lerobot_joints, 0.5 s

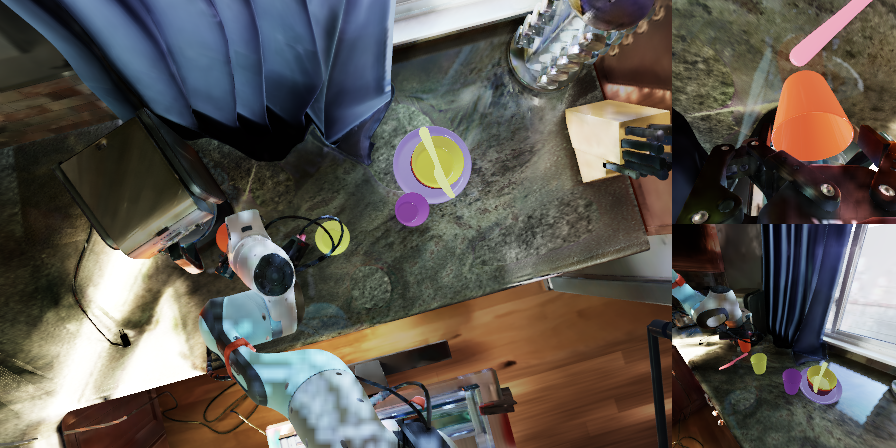R joints 0 12 22 -133 24 168 -48, 567 231 77, 30 30 -90, -72 70 0, 88. Camera 461 27 1300, 7 -2 -100, -24 -97 0
{"j1.pos": 0.1, "j2.pos": 12.4, "j3.pos": 22.0, "j4.pos": -133.4, "j5.pos": 23.9, "j6.pos": 167.6, "j7.pos": -48.1, "grip.pos": 100}

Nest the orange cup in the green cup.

{"j1.pos": 0.9, "j2.pos": 15.1, "j3.pos": 21.0, "j4.pos": -130.8, "j5.pos": 21.3, "j6.pos": 167.2, "j7.pos": -46.1, "grip.pos": 41}
